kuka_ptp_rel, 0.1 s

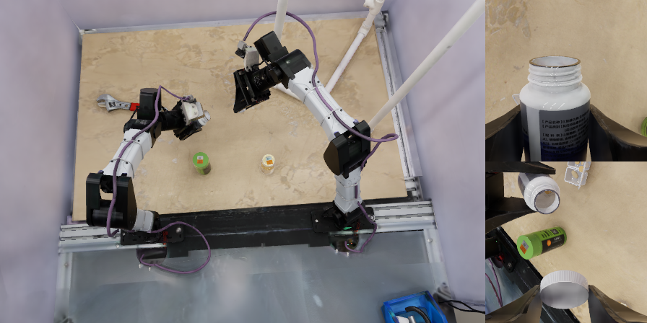R joints 29 115 113 -63 -37 11, 330 1 212, 0 69 -72, 45 -64 -62, 38. L joints -10 86 52 -17 47 52, 330 141 115, 28 -79 -54, -96 -26 -12, 50. Camera -123 19 1215, 27 -1 -96, -6 -100 -1

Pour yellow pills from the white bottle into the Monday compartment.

R: GRIP(0.0)
L: PTP_REL {A1 -1.16, A2 0.07, A3 -1.66, A4 4.24, A5 0.41, A6 -1.81}
L: GRIP(8.5)
